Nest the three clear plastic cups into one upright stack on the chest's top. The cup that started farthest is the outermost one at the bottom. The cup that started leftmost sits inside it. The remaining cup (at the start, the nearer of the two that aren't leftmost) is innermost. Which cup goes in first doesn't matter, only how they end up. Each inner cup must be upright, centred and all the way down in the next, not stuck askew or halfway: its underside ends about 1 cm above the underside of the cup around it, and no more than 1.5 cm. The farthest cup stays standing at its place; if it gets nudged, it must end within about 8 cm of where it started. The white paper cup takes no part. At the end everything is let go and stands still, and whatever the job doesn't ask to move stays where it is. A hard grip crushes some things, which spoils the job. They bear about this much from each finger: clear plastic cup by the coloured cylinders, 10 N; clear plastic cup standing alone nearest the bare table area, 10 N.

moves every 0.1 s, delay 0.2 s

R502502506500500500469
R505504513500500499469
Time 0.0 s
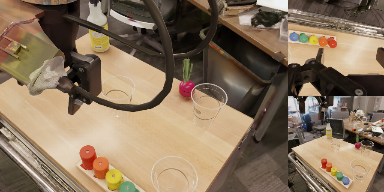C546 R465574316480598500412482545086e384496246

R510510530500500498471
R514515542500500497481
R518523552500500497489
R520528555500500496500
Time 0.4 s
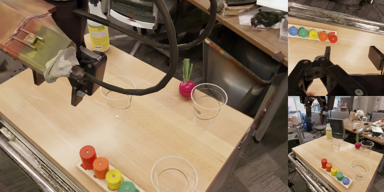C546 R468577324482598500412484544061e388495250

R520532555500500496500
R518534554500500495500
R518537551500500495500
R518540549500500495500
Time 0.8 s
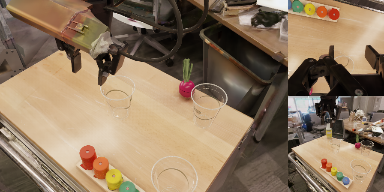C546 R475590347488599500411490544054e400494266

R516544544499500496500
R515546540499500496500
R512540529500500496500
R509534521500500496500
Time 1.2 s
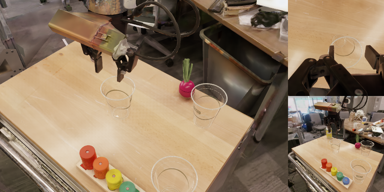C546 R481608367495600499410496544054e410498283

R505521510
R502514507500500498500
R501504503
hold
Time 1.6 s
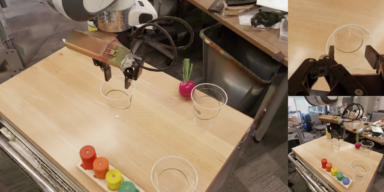C546 R483621375499600499410499544054e415503293

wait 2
R499502501
R498504502
R498506503
R499507504
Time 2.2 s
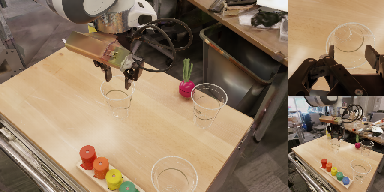C546 R483622375500600500410500544054e416503294

R499507503
R499507503
R499507502
R500507502
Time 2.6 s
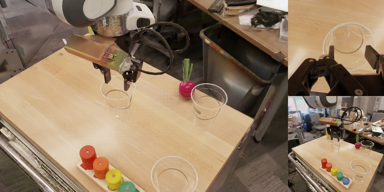C546 R482624376500600499410500544054e416504295

R500507502
R500507502
R500507501
R500507501
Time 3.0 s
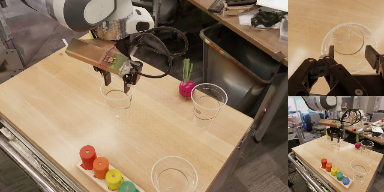C546 R482627377500600499410500544054e417505296

R500507501
R500507501
R500507501
R500507501
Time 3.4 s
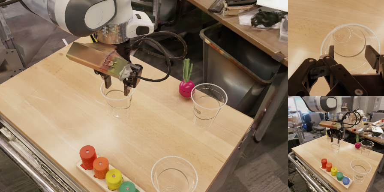C546 R482630377500600499410500544054e418506297

R500506501
R500505501
R500504501
R499504501
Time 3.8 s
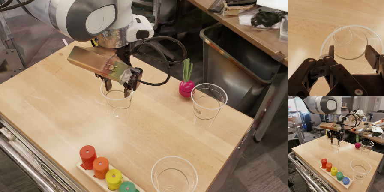C546 R482632377500600499410500544054e418506298

R499504501
R500504501
R500504501
R500505501
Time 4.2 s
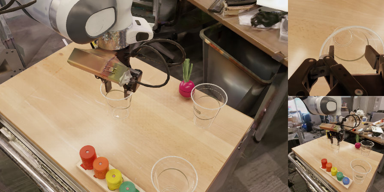C546 R482633377500600499410500544054e418507299

R500506501
R500506500
R500507500
R500500500
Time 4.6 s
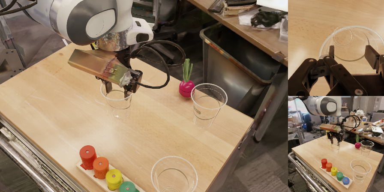C546 R482634377500600499410501544054e419507299

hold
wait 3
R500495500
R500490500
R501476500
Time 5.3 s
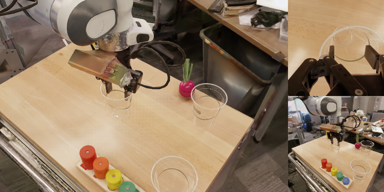C546 R482634377500600500410500544054e419507298

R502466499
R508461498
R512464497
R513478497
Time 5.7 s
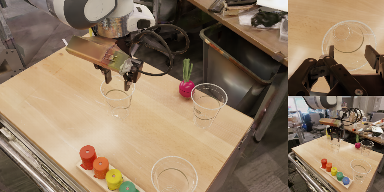C546 R483623377500600500410500544054e417504295

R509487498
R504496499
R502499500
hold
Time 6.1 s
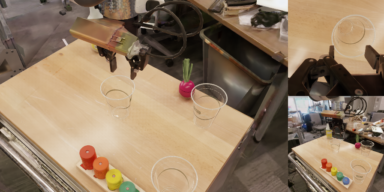C546 R487614377500600500410500544054e416503293

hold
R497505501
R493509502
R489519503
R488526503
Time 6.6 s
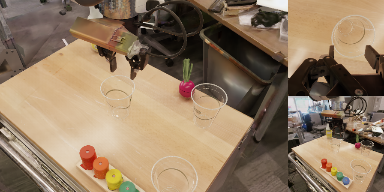C546 R486615377499600500410500544054e416503293

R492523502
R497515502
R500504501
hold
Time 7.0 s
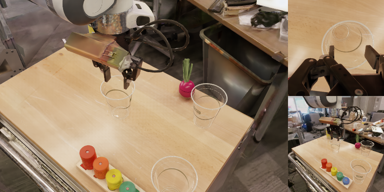C546 R482624377500600499410500543054e416504295

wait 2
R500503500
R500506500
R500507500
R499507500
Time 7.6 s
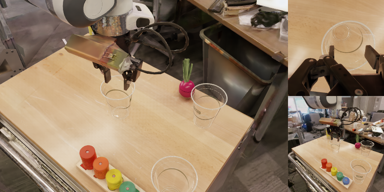C546 R482625377500600500410500544054e417504296

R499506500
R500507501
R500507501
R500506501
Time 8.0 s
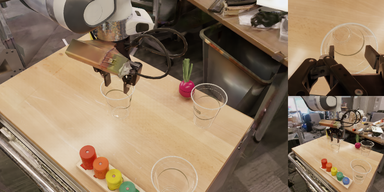C546 R482628377500600499410500544054e417505296

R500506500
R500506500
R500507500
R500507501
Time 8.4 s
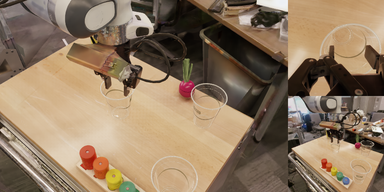C546 R482631377500600499410500544054e418506298

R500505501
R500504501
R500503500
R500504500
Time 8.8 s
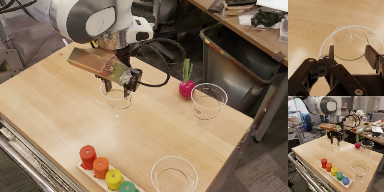C546 R482633377500600499410500544054e419507299

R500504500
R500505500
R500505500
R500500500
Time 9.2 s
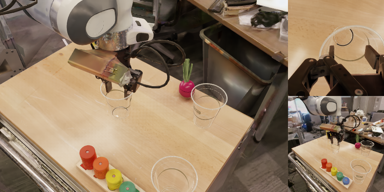C546 R482634377500600500410500544054e419507299

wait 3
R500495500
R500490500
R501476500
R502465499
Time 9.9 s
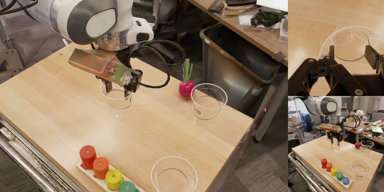C546 R482633378500600500410500544054e418506298

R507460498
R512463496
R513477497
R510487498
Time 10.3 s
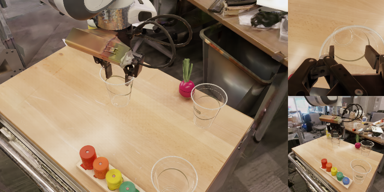C546 R484619377500600500410500544054e416504294

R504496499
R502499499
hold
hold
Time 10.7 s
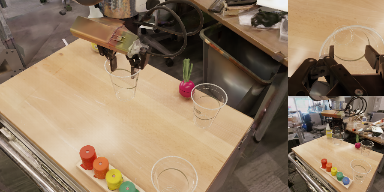C546 R487614377500600500410500544054e416503293

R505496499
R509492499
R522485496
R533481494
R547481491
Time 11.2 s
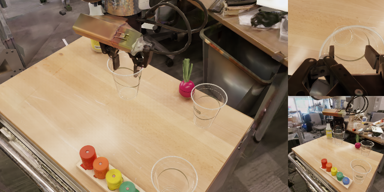C546 R490612376500600500410500544054e417503293

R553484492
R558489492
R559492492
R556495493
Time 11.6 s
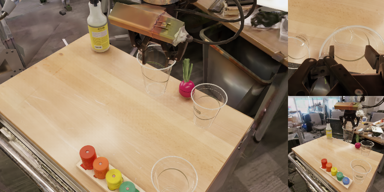C546 R510605373501600500410501544054e424508296

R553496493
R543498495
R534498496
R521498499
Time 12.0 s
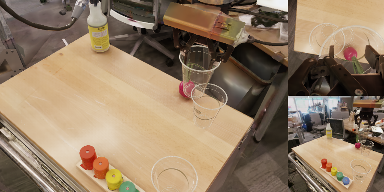C546 R534603370500600499410500544054e437518301

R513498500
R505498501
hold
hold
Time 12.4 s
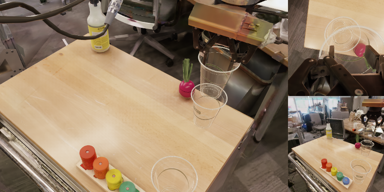C546 R542603369500600499410500544054e443525303

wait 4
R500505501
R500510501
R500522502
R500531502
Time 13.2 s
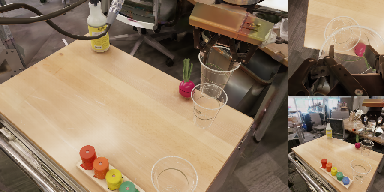C546 R542604369500600499410500544054e443526304

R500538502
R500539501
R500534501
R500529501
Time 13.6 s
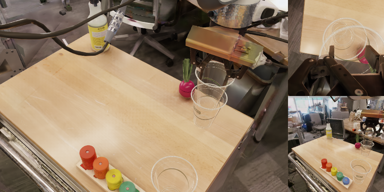C546 R542617370500600499410500544054e444529305

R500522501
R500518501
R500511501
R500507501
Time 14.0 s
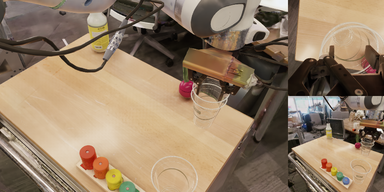C546 R542629370500600499410500544054e446531307

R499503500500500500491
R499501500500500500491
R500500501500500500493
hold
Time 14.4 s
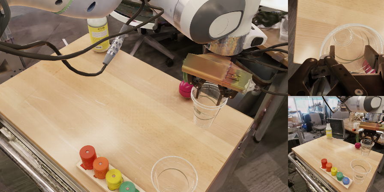C546 R542631370500600499410500544049e446532307

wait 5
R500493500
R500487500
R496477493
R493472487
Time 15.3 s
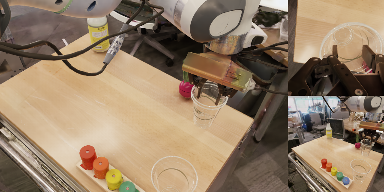C546 R542630370500600499410500544045e446531307

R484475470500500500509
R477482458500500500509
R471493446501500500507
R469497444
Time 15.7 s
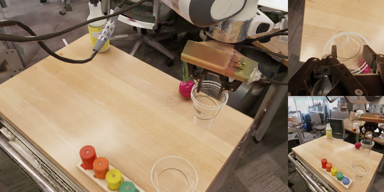C546 R539619362499600499410500544051e441523301

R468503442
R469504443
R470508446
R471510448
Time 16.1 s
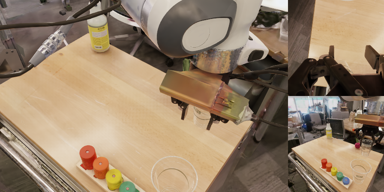C546 R527618338499600499410499544054e430507289

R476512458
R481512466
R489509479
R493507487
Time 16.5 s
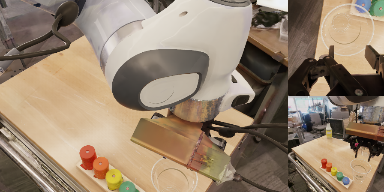C546 R517622318499600500410499544054e421501279

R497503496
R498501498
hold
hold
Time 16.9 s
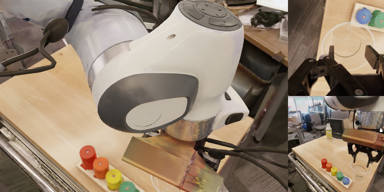C546 R515624313499600500410500544054e420500277

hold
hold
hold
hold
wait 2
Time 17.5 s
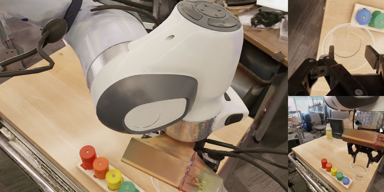C546 R515624313499600500410500544054e420499277

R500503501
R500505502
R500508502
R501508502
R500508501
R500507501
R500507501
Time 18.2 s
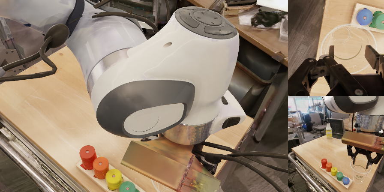C546 R515627313500600499410500544054e421500278

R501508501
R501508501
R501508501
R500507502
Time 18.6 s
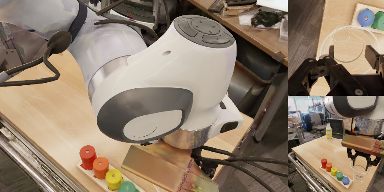C546 R515630313500600499410500544054e422501278

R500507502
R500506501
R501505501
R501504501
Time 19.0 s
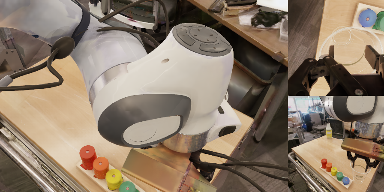C546 R515632313500600499410500544054e423501279

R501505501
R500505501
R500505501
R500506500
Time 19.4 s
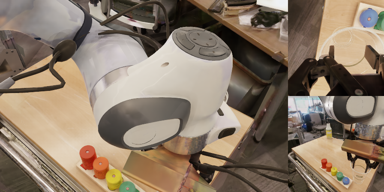C546 R515633313500600500410500544054e424502280

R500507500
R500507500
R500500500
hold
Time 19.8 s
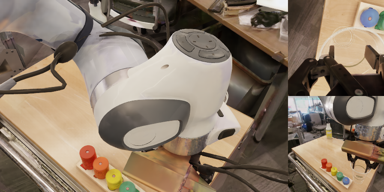C546 R515634313500600500410500544054e424502280

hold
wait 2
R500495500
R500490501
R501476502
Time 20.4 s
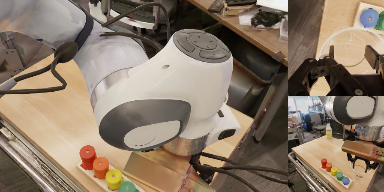C546 R515634313499600500410500544054e424502280

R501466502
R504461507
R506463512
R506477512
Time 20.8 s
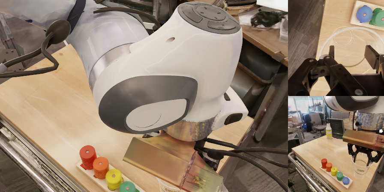C546 R516623315500600500410499544054e420500277

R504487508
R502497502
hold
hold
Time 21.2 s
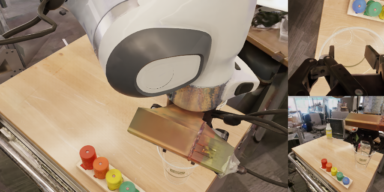C546 R518614319499600500410499544054e418499276

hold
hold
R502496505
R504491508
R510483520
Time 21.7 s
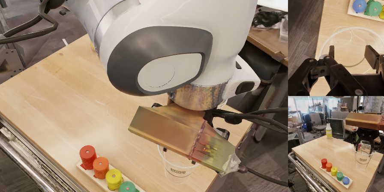C546 R518614319499600500410500544054e418499277

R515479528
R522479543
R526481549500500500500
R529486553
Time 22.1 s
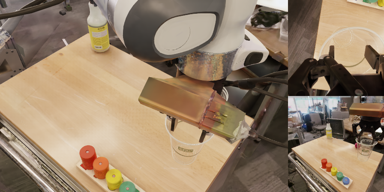C546 R522607329500600500410500544054e421501280

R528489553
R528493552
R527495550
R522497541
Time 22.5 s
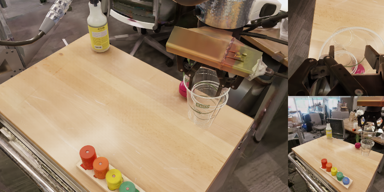C546 R533601351501600500410501544054e431510292

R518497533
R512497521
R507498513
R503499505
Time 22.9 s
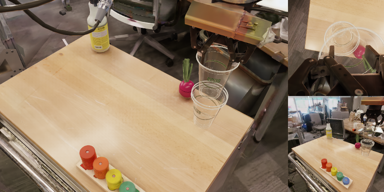C546 R541601367501600499410501544054e441522302

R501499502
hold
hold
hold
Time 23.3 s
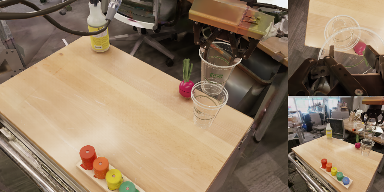C546 R542600370500600499410501544054e443526304

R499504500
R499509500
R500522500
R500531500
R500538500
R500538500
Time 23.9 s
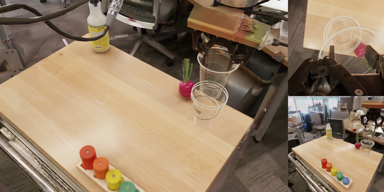C546 R542606370500600499410500544054e443526304

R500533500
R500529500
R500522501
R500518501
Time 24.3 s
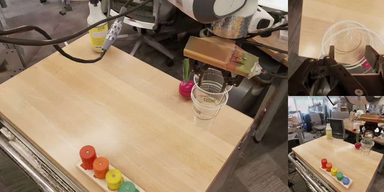C546 R542622369500600499410500544054e445529305

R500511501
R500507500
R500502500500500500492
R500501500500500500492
